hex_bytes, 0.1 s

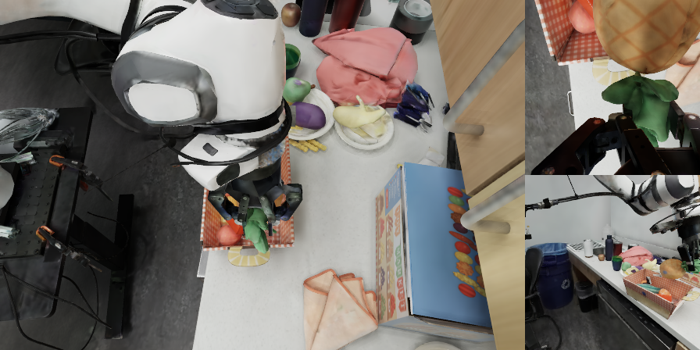R 5 534 181, 6 95 -30, 100 -8 -3, 36. Camera 749, 2 89 46, 100 -2 0

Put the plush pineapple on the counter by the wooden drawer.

802802807800800800FE8
